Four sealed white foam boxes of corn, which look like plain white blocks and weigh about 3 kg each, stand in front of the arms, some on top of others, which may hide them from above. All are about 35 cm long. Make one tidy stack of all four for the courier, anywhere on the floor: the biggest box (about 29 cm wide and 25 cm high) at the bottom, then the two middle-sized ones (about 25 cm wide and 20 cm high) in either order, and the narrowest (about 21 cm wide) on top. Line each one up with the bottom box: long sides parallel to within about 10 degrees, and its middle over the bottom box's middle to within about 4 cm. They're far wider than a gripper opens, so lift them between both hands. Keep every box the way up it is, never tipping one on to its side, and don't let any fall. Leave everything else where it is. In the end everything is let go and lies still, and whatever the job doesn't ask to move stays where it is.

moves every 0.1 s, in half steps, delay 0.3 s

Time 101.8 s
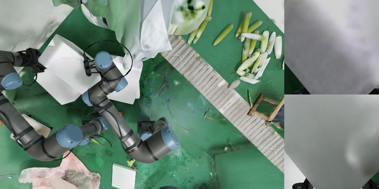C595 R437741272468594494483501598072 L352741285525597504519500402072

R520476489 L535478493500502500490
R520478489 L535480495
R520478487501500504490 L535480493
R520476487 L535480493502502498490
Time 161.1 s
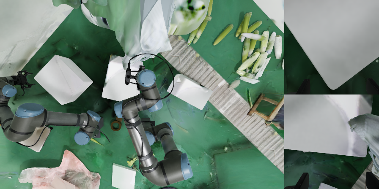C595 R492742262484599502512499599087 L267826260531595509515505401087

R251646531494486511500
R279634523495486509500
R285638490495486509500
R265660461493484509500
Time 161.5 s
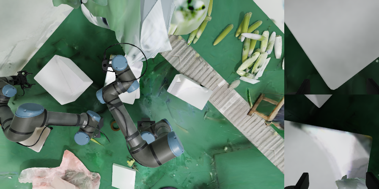C595 R443768278476597497501503600087 L267826260531595509515505401087

R295644461493486507500
R323636440493488507500
R327640421493486507500
R351624426491488505500
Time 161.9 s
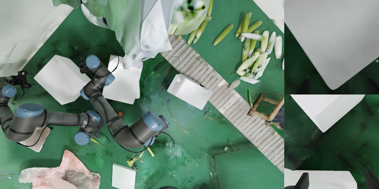C595 R402796273472595490491507599087 L267826260531595509515505401087

R389602432493490503500
R408588436495492503500
R413588433495492503500
R463538473
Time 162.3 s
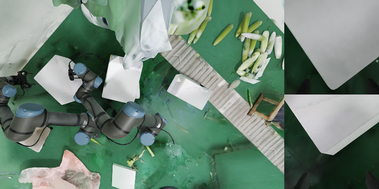C595 R379815262469594485485510598087 L267826260531595509515505401087

R491510495
hold
hold
hold
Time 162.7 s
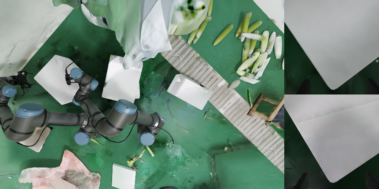C595 R368826253468593482481512597087 L267826260531595509515505401087

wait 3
R502508500 L496508501
R504516501 L494516501
R506526501 L493528503
R508530499 L496534501
R506526499 L498530500
R504524501500500500489 L500528500500500498488
R502526500500500500489 L500528498500500498488
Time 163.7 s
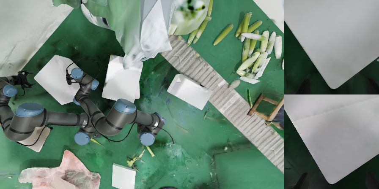C595 R368830254468593482481512597087 L265829260530595509515505401087

R502528500500500500489 L500530500500500498489
R502524500 L500526500
R500520500 L502524500
R500520500 L504522501
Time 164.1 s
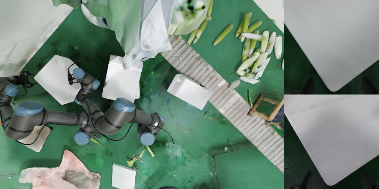C595 R368834254468593482481512597076 L265833260531595510515505401075

R500518500 L504522499
R500514498 L504518501
R500512498 L504516501
R500512498 L504516501
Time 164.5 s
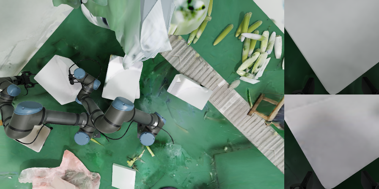C595 R368838254468593482481512597076 L265837260531595510515505401076

R498512500 L504516501
R498512500 L504516501
R498510500 L504514501
R498508500 L504512501
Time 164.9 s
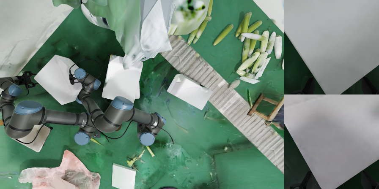C595 R368840254468593482481512597076 L266839260531595510515505401076

R498506500 L504512501
R496506499 L506510501
R496506499 L506510499
R496506499 L506510499
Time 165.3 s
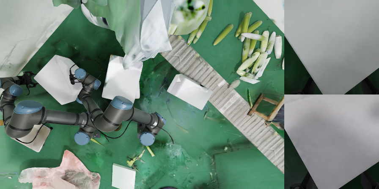C595 R368841254468593482481512597076 L266840260531595510515505401076

R498506500 L504510501
L504508501
R496502501 L506506501
R494502501 L506506501
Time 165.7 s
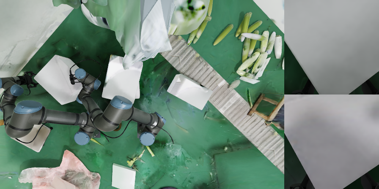C595 R367842254468593482481512597076 L266841260531595510515505401076

R494502501 L506504501
R496500499 L506504501
R496498499 L508502499
R496496499 L506500501
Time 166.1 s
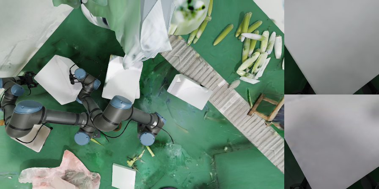C595 R367843254468593482481512597076 L267842260531595510515505401076

R496496499 L504498501
R494496499 L504500503
R494496499 L506500501
R494496499 L504502501
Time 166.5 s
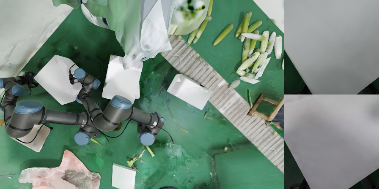C595 R366843254469593482481512597076 L268842260531594510515505401076

R494496499 L504502501
R494496499 L504502501
R494496499 L504502501
R494496499 L504502501
